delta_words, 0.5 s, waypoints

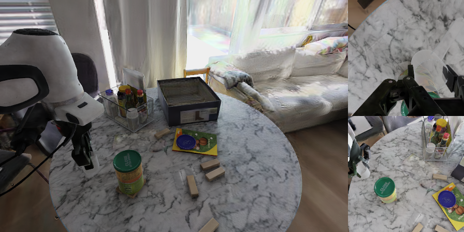R -237 421 376, 3 100 0, -30 1 95, 47. Camera 592, 1 58 82, 100 -1 0

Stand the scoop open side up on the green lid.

R right 94 up 23 away 30 ccw 1 tipleft 2 close 27
